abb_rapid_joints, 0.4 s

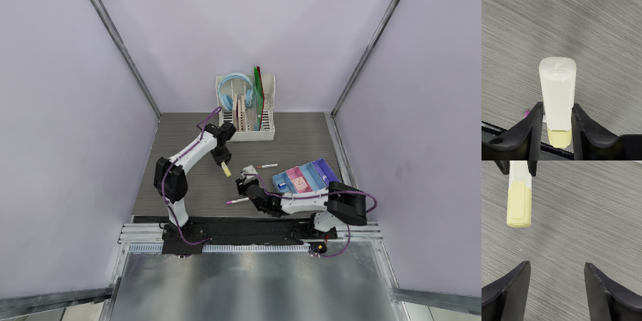R joints 74 84 35 29 43 15, 213 28 142, 85 47 -26, 48 -88 -2, 47. L joints -32 106 94 -72 -12 -61, 303 123 140, 19 12 -97, 49 -87 -1, 22. Camera -167 10 966, 50 2 -86, 0 -100 -3
T_ROB_R: MoveAbsJ [73.5,84.0,35.3,28.8,42.9,14.8], vmax, fine, tool0;
T_ROB_R: g_MoveTo 46.5;
T_ROB_L: MoveAbsJ [-31.9,106.0,94.0,-72.1,-12.3,-61.1], vmax, fine, tool0;
T_ROB_L: g_MoveTo 22.1;

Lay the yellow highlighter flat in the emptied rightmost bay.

T_ROB_R: MoveAbsJ [80.4,92.0,32.3,47.6,50.8,9.2], vmax, fine, tool0;
T_ROB_R: g_MoveTo 47.3;
T_ROB_L: g_MoveTo 0.5;
